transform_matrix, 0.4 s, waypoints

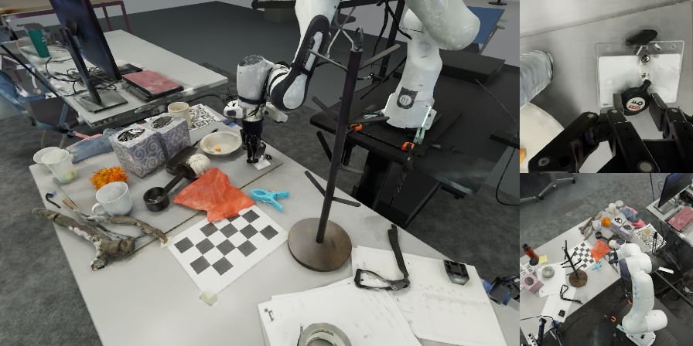R 510 -307 34, 0 0 -100, 23 97 0, 32. Camera 1091 308 657, -55 -54 -64, -71 71 0
matrix: -0.973 0.232 -0.001 0.510 0.232 0.973 -0.004 -0.307 0.000 -0.004 -1.000 0.034; gripper: 0.032

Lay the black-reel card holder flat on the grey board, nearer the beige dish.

matrix: -0.972 0.233 -0.004 0.510 0.233 0.972 -0.002 -0.307 0.003 -0.003 -1.000 0.034; gripper: 0.054
